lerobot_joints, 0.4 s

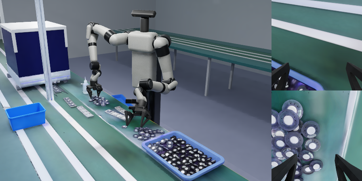R joints -1 110 -59 -134 12 25 -9, 170 -366 67, 0 0 -100, 92 -40 0, 59. L joints 3 17 3 -120 3 66 -3, 590 282 185, 73 13 -67, -2 -98 -20, 89. Torso joints 680. Base. Camera 1628 960 825, -79 -51 -34, -54 84 0
{"right_j1.pos": -1.3, "right_j2.pos": 110.2, "right_j3.pos": -58.9, "right_j4.pos": -134.0, "right_j5.pos": 12.3, "right_j6.pos": 25.4, "right_j7.pos": -9.4, "right_grip.pos": 66, "left_j1.pos": 3.1, "left_j2.pos": 17.3, "left_j3.pos": 3.2, "left_j4.pos": -120.4, "left_j5.pos": 2.6, "left_j6.pos": 65.9, "left_j7.pos": -2.6, "left_grip.pos": 99, "t1.pos": 680.0, "forward.pos": 0.0, "left.pos": 0.0, "turn_left.pos": 0.0}

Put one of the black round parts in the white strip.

{"right_j1.pos": -5.4, "right_j2.pos": 105.4, "right_j3.pos": -65.4, "right_j4.pos": -129.4, "right_j5.pos": 10.1, "right_j6.pos": 25.4, "right_j7.pos": -9.3, "right_grip.pos": 68, "left_j1.pos": 3.1, "left_j2.pos": 17.3, "left_j3.pos": 3.2, "left_j4.pos": -120.4, "left_j5.pos": 2.6, "left_j6.pos": 65.9, "left_j7.pos": -2.6, "left_grip.pos": 99, "t1.pos": 680.0, "forward.pos": 0.1, "left.pos": 0.0, "turn_left.pos": 0.0}
